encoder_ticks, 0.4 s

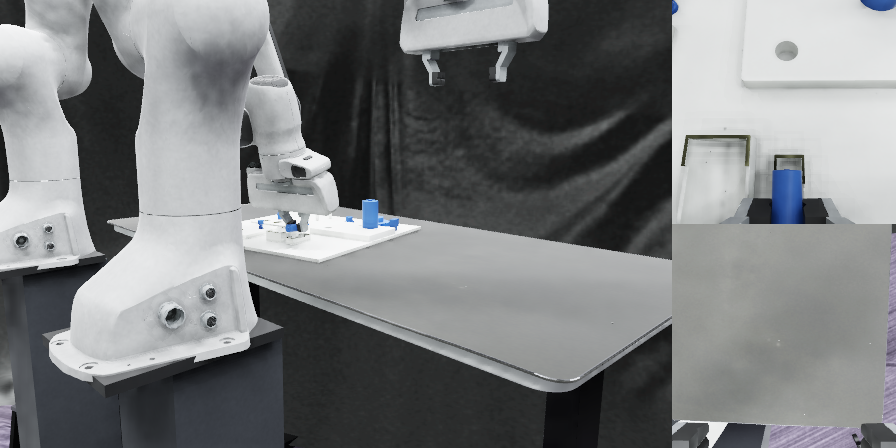R joints -9 -32 -12 -154 -8 123 29, 335 -386 300, 0 0 -100, 0 -100 0, 78. L joints -47 23 21 -146 56 178 -50, 381 18 41, 25 5 -97, 17 -98 0, 14. Camera -312 -802 235, 69 70 -18, 72 -70 0
1942,1682,1909,290,1958,3446,2380,78,1512,2308,2283,385,2689,4077,1481,14

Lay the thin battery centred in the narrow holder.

1942,1682,1909,290,1958,3446,2380,78,1500,2333,2297,400,2698,4093,1466,0
